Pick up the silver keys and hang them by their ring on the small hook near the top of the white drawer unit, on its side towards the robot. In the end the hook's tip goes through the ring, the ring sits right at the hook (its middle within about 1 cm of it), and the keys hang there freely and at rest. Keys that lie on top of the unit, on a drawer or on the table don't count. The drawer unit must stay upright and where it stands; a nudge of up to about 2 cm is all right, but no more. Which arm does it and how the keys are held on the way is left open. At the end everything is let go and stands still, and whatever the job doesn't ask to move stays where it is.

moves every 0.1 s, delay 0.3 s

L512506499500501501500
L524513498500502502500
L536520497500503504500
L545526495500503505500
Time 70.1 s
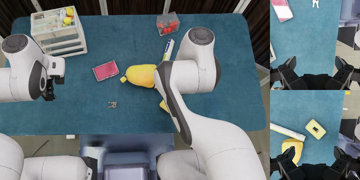C571 R547719336501600500508500400085e554634218 L422719330499600499505499400085e429634213

L546528495500503505500
L546529495500503505500
L545529495500503505500
L544529495500504505500
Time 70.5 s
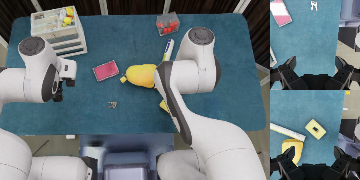C571 R547719336501600500508500400085e554634218 L431723330495600499500499400085e429634213

L545529495500504505500
L545529495500504505500
L545529495500504505500
L546530495500504506477
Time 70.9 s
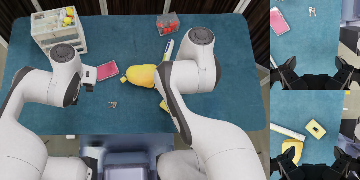C571 R547719336501600500508500400085e554634218 L444730329489599500495499400085e430633216

L546530495500504506477
L546529496500504506481
L545529498501505506491
L545529499501505507500
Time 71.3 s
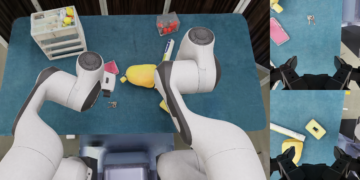C571 R547719336501600500508500400085e554634218 L456737328482598502489500401076e432631221

L544529500501505507500
L543532500501505507500
L542535501500505507500
L540537502500504507500
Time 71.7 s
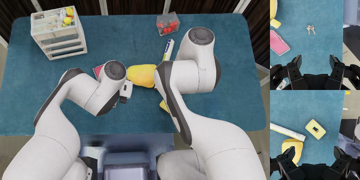C571 R547719336501600500508500400085e554634218 L469744327476597505483501402062e435629229

L534543503500504506500
L528548505500503505500
L522548506499502504500
L512545506499501502500
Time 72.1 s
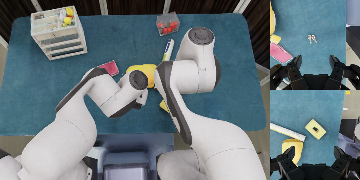C571 R547719336501600500508500400085e554634218 L480752326469595509476501403062e439627242

L506540506499501501500
L501534506
L499528505
L500519504
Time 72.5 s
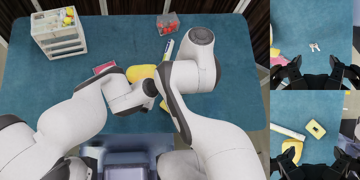C571 R547719336501600500508500400085e554634218 L485764327465593511472501404062e442628258

L499515504
L499513505
L498513505
L497514504
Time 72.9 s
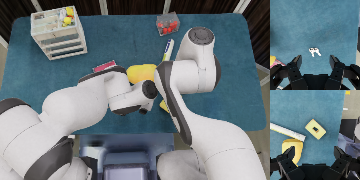C571 R547719336501600500508500400085e554634218 L485771327464593511471500404062e442629267

L497515504
L496516504
L497514503
L498511502
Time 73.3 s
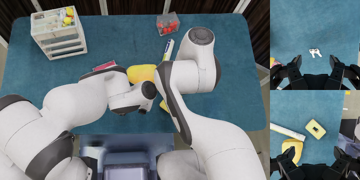C571 R547719336501600500508500400085e554634218 L484773328464593511471500404062e442630270

L499508502
L500506503
L500505503
L500505503
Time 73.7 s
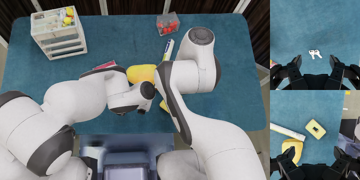C571 R547719336501600500508500400085e554634218 L483776328464593511471500404062e442631273

L500505502
L500504501
L500503501
hold
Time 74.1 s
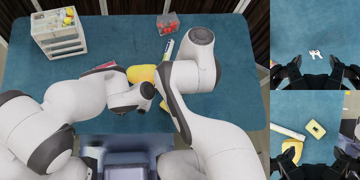C571 R547719336501600500508500400085e554634218 L483776329464593511471500404062e442631273

hold
hold
hold
hold
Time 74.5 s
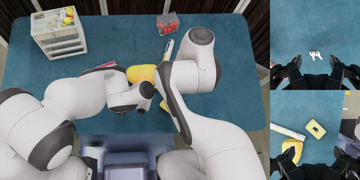C571 R547719336501600500508500400085e554634218 L483777329465593510472500404062e442631275

L496507502500500501474
L493514505500499501474
L492518505500499501477
L493520503499499500488
L496519502
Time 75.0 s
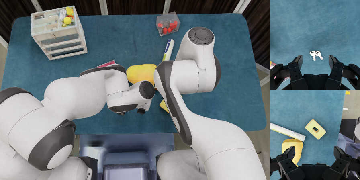C571 R547719336501600500508500400085e554634218 L483778330464593511472501404053e442632276

L498517501
L499513501
L500511501
L500510501
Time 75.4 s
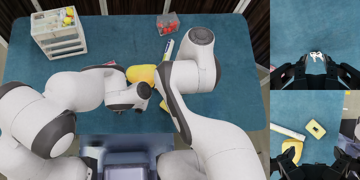C571 R547719336501600500508500400085e554634218 L480783331464593511472501404036e442633281

L500508501
L500507500
L500507500
L501505500
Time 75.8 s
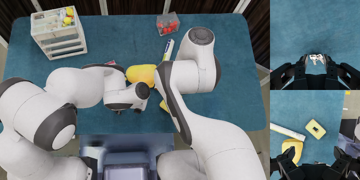C571 R547719336501600500508500400085e554634218 L479786331464593510473500404036e441635285

L502503500
L502502500
L502501500
L502500499
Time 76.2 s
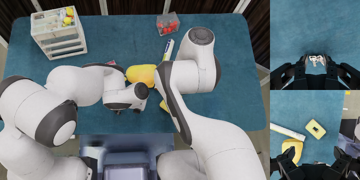C571 R547719336501600500508500400085e554634218 L478788331464593510473500404036e441636286

L502500499
L502500499
hold
hold
hold
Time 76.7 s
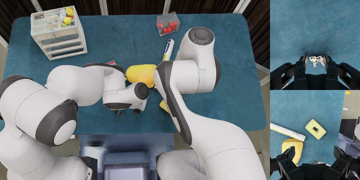C571 R547719336501600500508500400085e554634218 L478788331464593510473500404036e442636287

hold
hold
hold
hold
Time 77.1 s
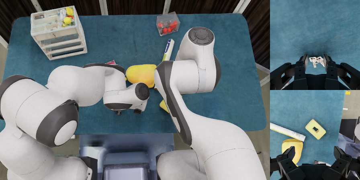C571 R547719336501600500508500400085e554634218 L479788331464593511472500404036e442636287

L500500500500500500464
L500500500500500500464
L500500500500500500468
L500500500500500500478
L500500499499500500482
L500500499499500500482
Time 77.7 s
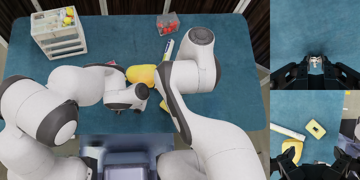C571 R547719336501600500508500400085e554634218 L479788331464593511473500404020e442636287

L500500499499500500482
hold
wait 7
L499494500
L499488500
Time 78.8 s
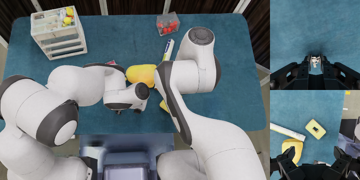C571 R547719336501600500508500400085e554634218 L479788331464593510473500404018e442636287

L497480501
L496472502
L493461504503501501490
L489454504504502502490
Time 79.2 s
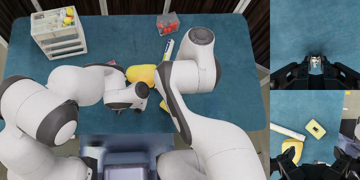C571 R547719336501600500508500400085e554634218 L479788331465593508473498404018e442636286

L482441505504507503490
L475430506504511504490
L465424511504515504490
L456421516505518504490
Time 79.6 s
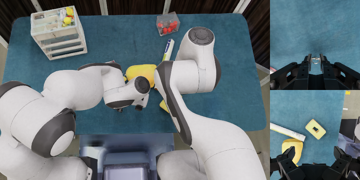C571 R547719336501600500508500400085e554634218 L481780332468594507473498404018e441633278

L461441511506513504490
L454449516505514504490
L450455520503516503490
L448463523501517502490
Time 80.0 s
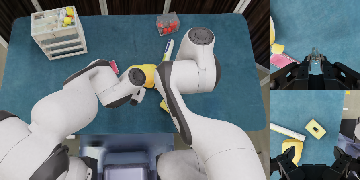C571 R547719336501600500508500400085e554634218 L477762337470595512459498409018e440627259

L449469525501517501490
L454476524502517501490
L469485515502512500490
L469488516503512501490
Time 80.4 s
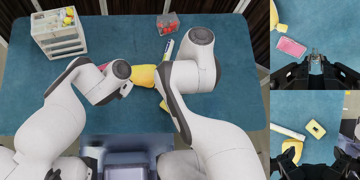C571 R547719336501600500508500400085e554634218 L464750344470594518445499416018e438626245

L467488519503514501490
L461487524503516501490
L467489519503512501490
L465488519503513502490
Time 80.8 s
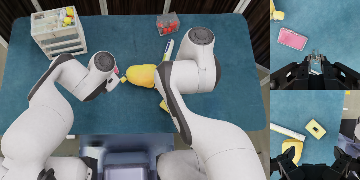C571 R547719336501600500508500400085e554634218 L454745351474594521435499424018e435626243

L466488521503514502490
L463487525503516502490
L470489520502512502490
L469489522502512502490
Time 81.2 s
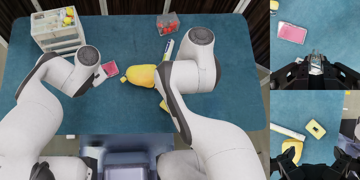C571 R547719336501600500508500400085e554634218 L445743357478594524426500433018e433626243

L469489526502514502490
L465489531502516501490
L472492525501512501490
L472493526501511500490
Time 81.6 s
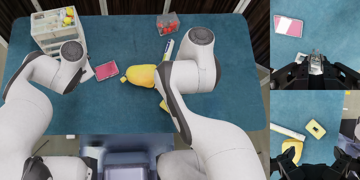C571 R547719336501600500508500400085e554634218 L436740363481594528418500443018e431626244

L474493528500512500490
L471491532500513500490
L478493525500510500490
L479495529501510500490
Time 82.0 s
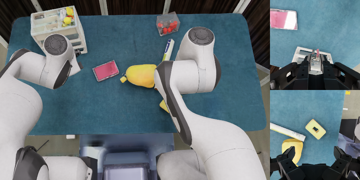C571 R547719336501600500508500400085e554634218 L426737370484594530411500454018e428626248

L480496531501510499490
L480496534501511499490
L484497528501508500490
L488500527501507500490
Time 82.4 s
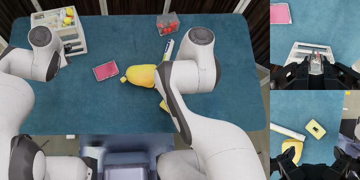C571 R547719336501600500508500400085e554634218 L417735377487594531407499463018e427626253

L493502526500506500490
L496503525501506500490
L496502523501505500490
L497501518501503500490
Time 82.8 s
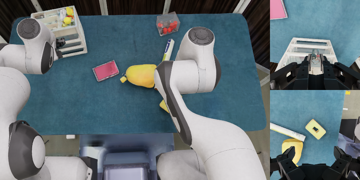C571 R547719336501600500508500400085e554634218 L411734384490594532404500471018e425626259

L498501516
L499500514
L500500514
L500501514501502500490
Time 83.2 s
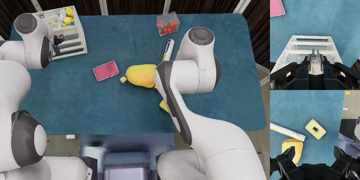C571 R547719336501600500508500400085e554634218 L409736389491594532403500474018e425627264

L500501514
L500501512
L500500510
L501498507
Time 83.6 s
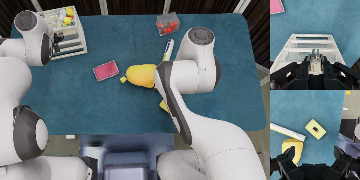C571 R547719336501600500508500400085e554634218 L408737392492594532403500475018e425628267

L501497505
L501497504
L501497504
L501498503
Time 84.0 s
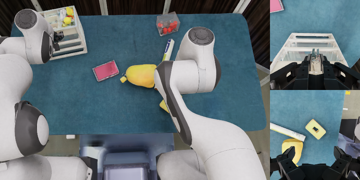C571 R547719336501600500508500400085e554634218 L408737393492595532403500476018e425628270

L501498502
hold
hold
hold
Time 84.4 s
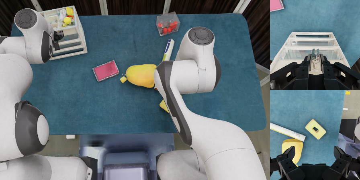C571 R547719336501600500508500400085e554634218 L408737394492594533403500476018e425628270

hold
L499504502
L498507505
L498509507
L497510508
L498509508
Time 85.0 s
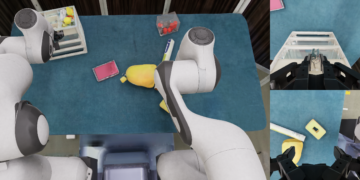C571 R547719336501600500508500400085e554634218 L408737395492594533403500476018e425629270

L498507508
L498506507
L498505507
L498505507
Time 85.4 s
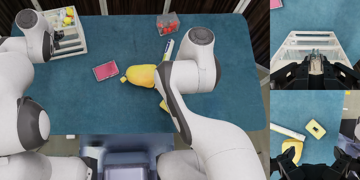C571 R547719336501600500508500400085e554634218 L408739396492594533403500476018e425629273

L498505507
L498504505
L498503503
L499501502
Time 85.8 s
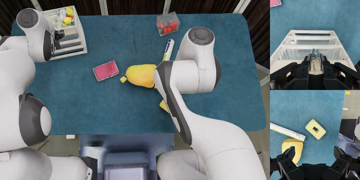C571 R547719336501600500508500400085e554634218 L407741398492594533403500476018e425630275

hold
hold
hold
hold
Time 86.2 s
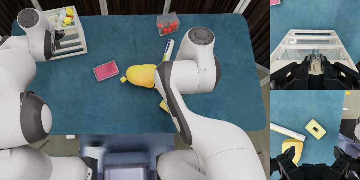C571 R547719336501600500508500400085e554634218 L407742399492594533403500476018e425631277

hold
L499501500500500500522
L499501500500500500522
L499502500500500500522
L499502500500500500513
L501497494
L503492488
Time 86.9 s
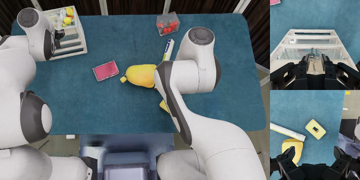C571 R547719336501600500508500400085e554634218 L407742399492594533403500476032e425631277

L506482473
L509472459
L513463444
L515457432
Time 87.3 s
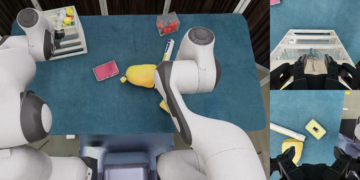C571 R547719336501600500508500400085e554634218 L407742399492594533403500476041e425630276

L513466442
L510478455
L506491469
L503499478498498501500
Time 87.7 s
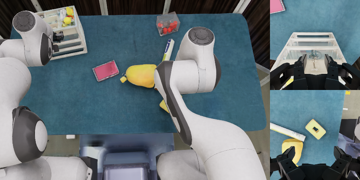C571 R547719336501600500508500400085e554634218 L409733390493594534403501478041e425627265

L502503484497498502500
L502502486497498502500
L502500489498498501500
L501497492
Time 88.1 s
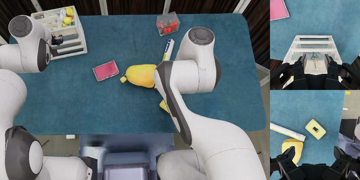C571 R547719336501600500508500400085e554634218 L411729384494593535402501478041e425626255

L500496495
L499497497
hold
hold
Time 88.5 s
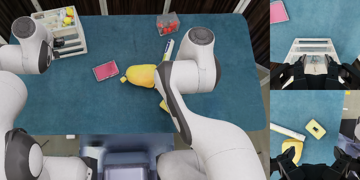C571 R547719336501600500508500400085e554634218 L411730381492594533403500477041e425626254

L499502501
L500502502
L500502502
L500501502
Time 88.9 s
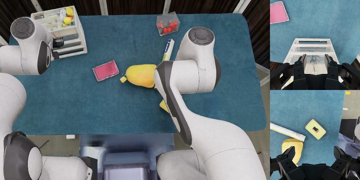C571 R547719336501600500508500400085e554634218 L411729380492594533403500476041e425626252

L500501502
L500501502
L500501502
L500501502
L500501502
L500501502
L500501502
L500500502
L499500502
L499499502
L499499502
L500499502
L500499502
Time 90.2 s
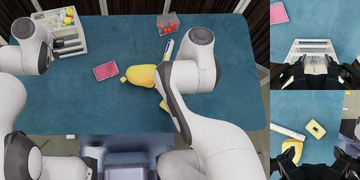C571 R547719336501600500508500400085e554634218 L411729380492594533403500476041e425626253

hold
hold
hold
hold
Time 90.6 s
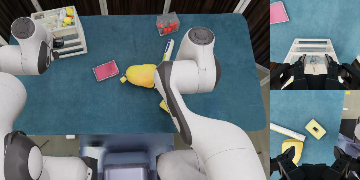C571 R547719336501600500508500400085e554634218 L411729381492594533403500476041e425626253

hold
hold
hold
hold
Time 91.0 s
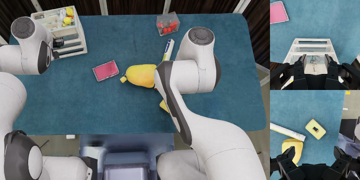C571 R547719336501600500508500400085e554634218 L411729381492594533403500476041e425626253

hold
hold
hold
hold
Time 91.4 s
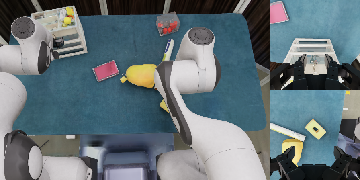C571 R547719336501600500508500400085e554634218 L411729381492594533403500476041e425626253

done
